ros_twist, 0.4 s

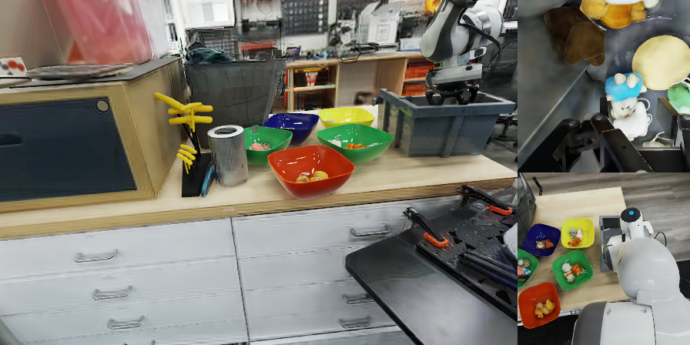R 444 -363 100, -9 -23 -97, 86 48 -19, 50. Camera -98 578 398, 82 -33 -47, -41 -91 -7

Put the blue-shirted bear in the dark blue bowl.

twist: {linear: {x: -0.003, y: -0.023, z: -0.106}, angular: {x: 0.00, y: 0.00, z: 0.00}}
gripper: {position: 0.050}
